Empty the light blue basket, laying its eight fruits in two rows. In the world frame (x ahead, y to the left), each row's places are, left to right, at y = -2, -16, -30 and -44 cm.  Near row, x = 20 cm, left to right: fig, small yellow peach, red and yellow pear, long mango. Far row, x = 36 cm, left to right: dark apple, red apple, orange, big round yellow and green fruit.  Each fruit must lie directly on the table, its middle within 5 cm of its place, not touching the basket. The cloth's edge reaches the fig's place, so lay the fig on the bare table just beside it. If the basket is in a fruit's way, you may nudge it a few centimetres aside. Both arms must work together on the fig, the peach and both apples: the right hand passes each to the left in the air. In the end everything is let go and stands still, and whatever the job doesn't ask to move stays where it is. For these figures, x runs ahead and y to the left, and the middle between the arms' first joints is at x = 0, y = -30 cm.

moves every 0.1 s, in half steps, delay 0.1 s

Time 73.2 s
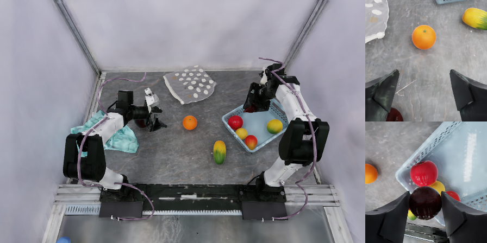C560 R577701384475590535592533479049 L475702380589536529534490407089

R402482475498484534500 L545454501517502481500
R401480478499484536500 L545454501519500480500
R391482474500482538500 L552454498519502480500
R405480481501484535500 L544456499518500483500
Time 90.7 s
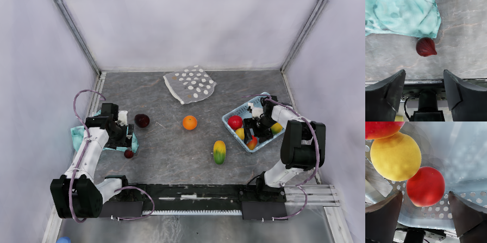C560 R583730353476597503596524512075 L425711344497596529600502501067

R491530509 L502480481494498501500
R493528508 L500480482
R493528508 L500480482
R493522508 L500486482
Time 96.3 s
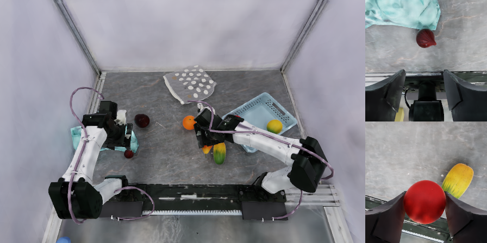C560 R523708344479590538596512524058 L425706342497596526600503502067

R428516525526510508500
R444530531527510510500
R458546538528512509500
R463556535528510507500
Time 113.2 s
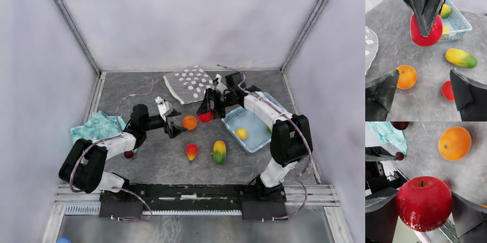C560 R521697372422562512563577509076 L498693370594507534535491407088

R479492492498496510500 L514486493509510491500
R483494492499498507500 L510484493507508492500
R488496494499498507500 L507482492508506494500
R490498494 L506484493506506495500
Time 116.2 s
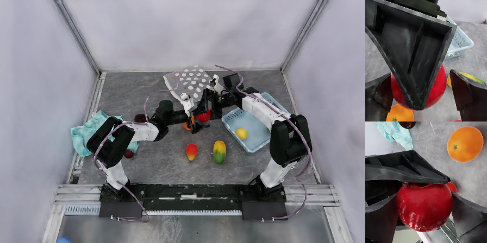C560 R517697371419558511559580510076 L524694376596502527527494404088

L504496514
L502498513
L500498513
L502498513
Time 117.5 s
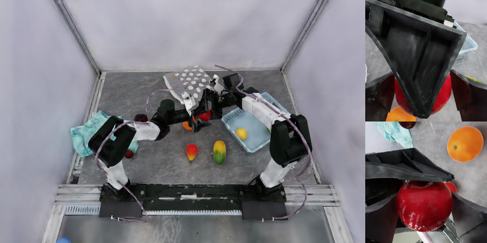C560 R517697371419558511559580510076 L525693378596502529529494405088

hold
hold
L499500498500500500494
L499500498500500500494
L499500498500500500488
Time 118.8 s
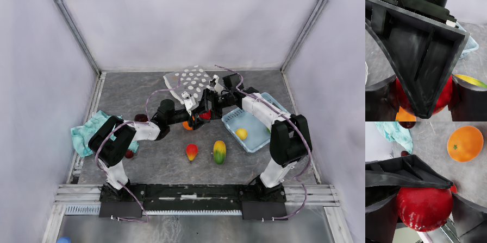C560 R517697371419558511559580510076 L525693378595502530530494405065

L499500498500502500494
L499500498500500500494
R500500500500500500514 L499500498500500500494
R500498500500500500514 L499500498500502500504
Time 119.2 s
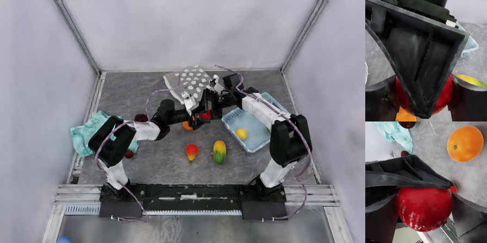C560 R517697371419558511559580510076 L525693378595502530530494405065

R500500500500500500512
hold
hold
hold
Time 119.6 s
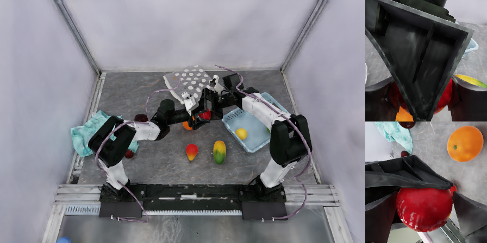C560 R517697371419558511559580510089 L525693378596502530530494405065

hold
R523480507
R547462511
R548458513
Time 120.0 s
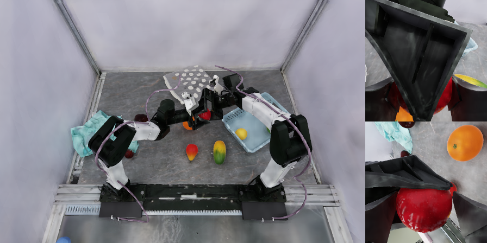C560 R518697371420559510559580509089 L525693378596502529529494404065

R559450516498508492500 L469498495501498502500
R560454509494516483500 L441498488500500504500
R547464500492512484500 L442498485
R551476500492516479500 L427492495502500513500
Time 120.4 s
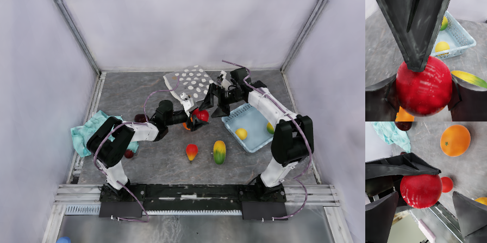C560 R525691373423562513563578503089 L522695377596504529529492405065

R555488500492520477500 L426494502502504519500
R561498502490522474500 L410510503498506528500
R551496505492518479500 L428516501496504524500
R548498504493520481500 L431522504494506525500
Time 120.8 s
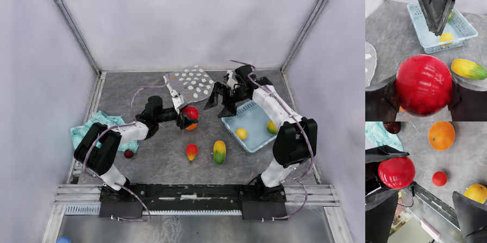C560 R532690373431570515570571494089 L510693378595510530531494405065

R547504502492522479500 L435522508495510527500
R553510499491526476500 L424516521496510529500
R547508500493522481500 L437502521501508522500
R548514499491524480500 L436508515500510522500
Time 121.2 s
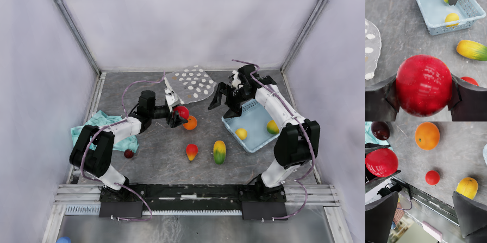C560 R536691373438576518575565487089 L501698381593522529531493405065

R551520496488524479500 L437518508497512526500
R557528493486528476500 L425522514496514529500
R548526493486522480500 L438520514497510521500
R549528492485524478500 L443548505491512524500
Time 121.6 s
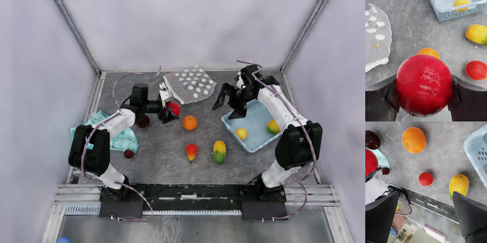C560 R542693372448583521580556477089 L489698387590534529531498405065

R552528493487526477500 L449570495488514526500
R557532491485530474500 L445576501489514527500
R566536489484534470500 L448582507490510529500
R570536489482536467500 L454590506493508532500
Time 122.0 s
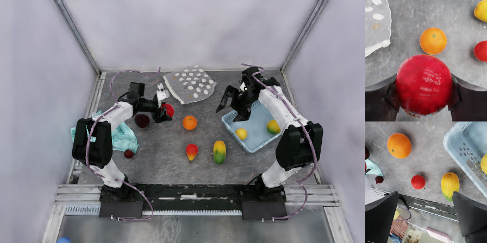C560 R548697371458589521582546466089 L482707389586545524528496404065

R566532489484532470500 L470580501494508529500
R571536486480534467500 L478582500495508527500
R576542484479538466500 L485578501497508526500
R564534485482532471500 L492558502500506518500
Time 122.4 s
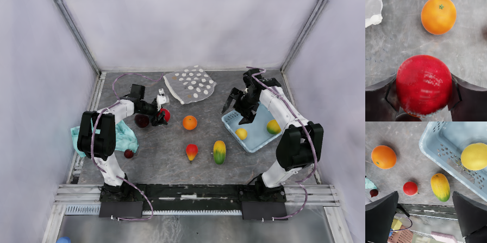C560 R555700371473594520582534453089 L477719390580557520527495404065

R566540484482532471494 L498550501500506513500
R564538485482530471494 L503538501503506507500
R564540485480530472488 L503538501504504503500
R551534487483524477491 L504532498
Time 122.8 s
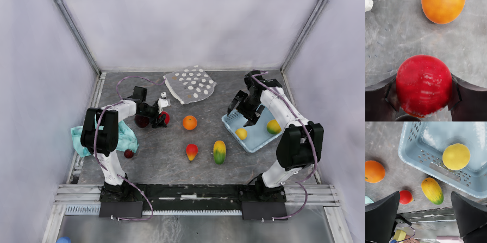C560 R560703370484597518579524443083 L476726390577561519527496404065

R548534489483522479494 L504530494
R542534487482520480500 L503526492
R542534487482520480500 L503524492
R542534487483518482500 L501526488
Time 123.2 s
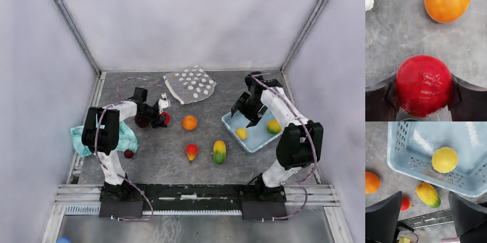C560 R565705369494599516575515435075 L476728391577561520527498404065

R541530487483518482500 L503526488497504504500
R541528487485516483500 L503524488497504504500
R540530486483516484500 L501524488497504504500
R533526486486514484500 L503522488496504502500
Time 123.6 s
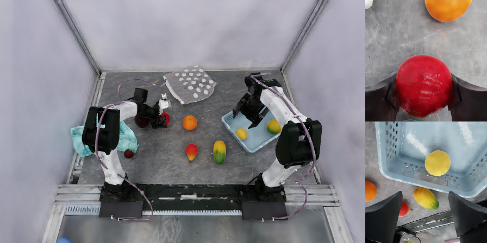C560 R568707369500599513572509431075 L476729391577561520527498404065

R529524486485512487500 L503522488496504502525
R524522486486508489500 L503520488496504502525
R523522487487506491500 L502520486496504502520
R521520488489506492500 L502518486496504502500
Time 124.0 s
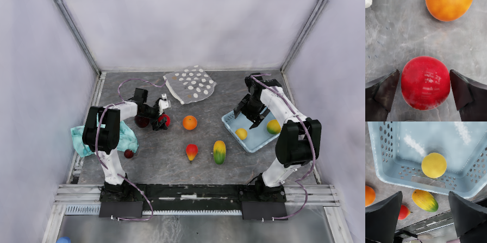C560 R570708369503599512570507429075 L476729391577561520527498404088

R519518489489506492500 L502518486496504502500
R517516490489506492500 L502518486
R512512492493504494500 L504512489
R506504495 L504506494
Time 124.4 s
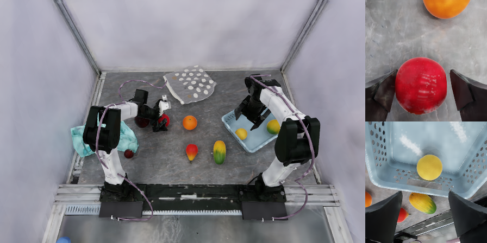C560 R571710368506600508568502427075 L476731390576562519526497403089

hold
hold
hold
hold
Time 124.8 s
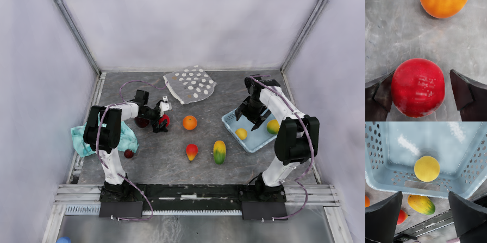C560 R572711367507600507568500426075 L476732389576562518525497403089

hold
R500522496 L498472501
R500546491 L498446501
R498570492 L498418501
R494572505508500503500 L501390506
R492566521512500503500 L502378513506500499500
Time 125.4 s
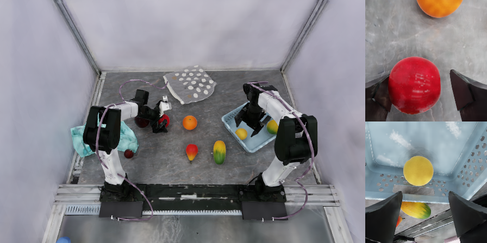C560 R573719362508600501568495427075 L476730388576563516525494403089

R491546528514498502500 L501402506
R490542529512498503500 L499422498
R488540526511498504500 L498438492
R489544519508498503500 L499436494
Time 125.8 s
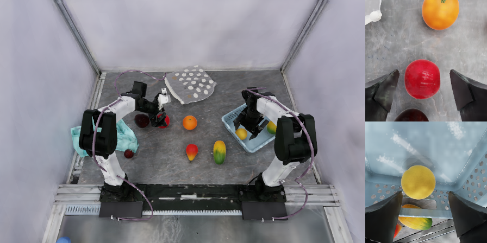C560 R573725362508600503567497426075 L476718390576562518525497403089

R490540516505498502500 L500432500
R488534517507498501500 L500434500
R489528519507498501500 L500438500
R490526516505498502500 L500442500
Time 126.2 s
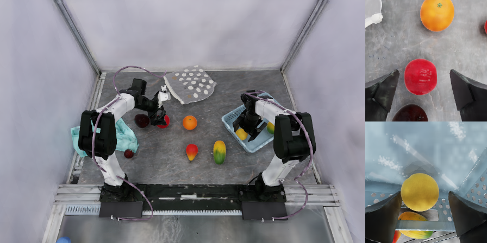C560 R573731362507600504567498426075 L476714390576563516525495403089

R490524516 L500444500
R489526514 L501442502506500499500
R490522511 L501444502506500499500
R490518511 L500450504506500499500
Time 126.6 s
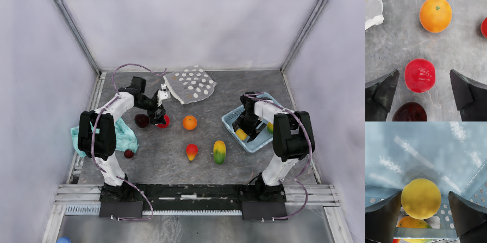C560 R573734363507600505567499426075 L476711389576563516525494403089

R490512511 L500456504506500499500
R490508511 L499460503506500499500
R489508510 L499462503506500499500
R489508510 L500462504506500499500
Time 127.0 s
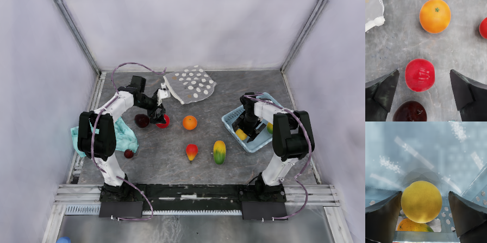C560 R573735363507600505567499426075 L476710389576563516525494403089

R490508507 L500464504508500498500
R491504504 L499474503506500499500
R495500503 L499492498
hold
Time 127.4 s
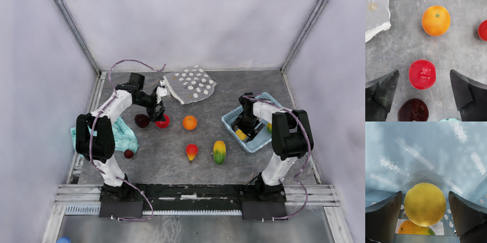C560 R572736364507600506568500426075 L476704390577562518525498403089

L500508500
L501508502
L501506502
L501506502
L501506502
L501506502
L501506502
L501506502
L501506502
L501506502
hold
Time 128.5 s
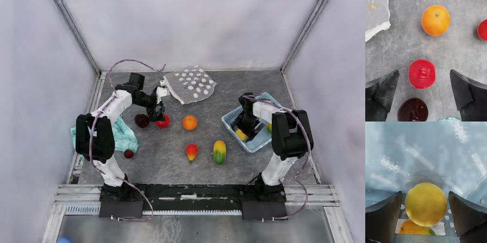C560 R572736364507600506568500426075 L476705390576562518525497403089

hold
hold
hold
R500500500500500500494
R500500500500500500494
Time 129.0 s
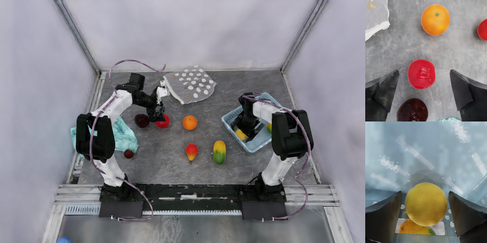C560 R571736364507600506568500426075 L476705390576562517525497403089

R500500500500500500488
R500500500500500500488
R500500500500500500488
R500500500500500500488
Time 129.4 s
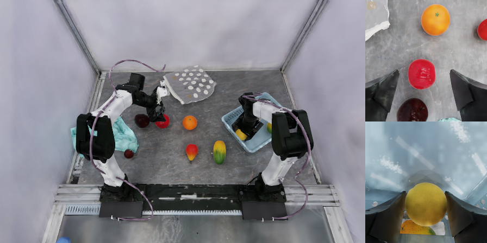C560 R571736364507600506568500426060 L476705390576562517525497403089

R500500500500500500488
R500500500500500500488
R500500500500500500488
R500500500500500500494
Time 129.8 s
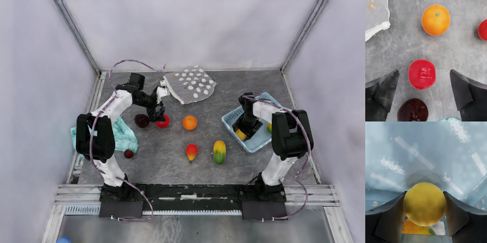C560 R571736364507600506568500426056 L476705390576562518525497403089

R500500500502500499494
R504470503500500500494 L508496494502500495500
R506440504500500500504 L516492488501498488500
R505438506 L516492486501498488500
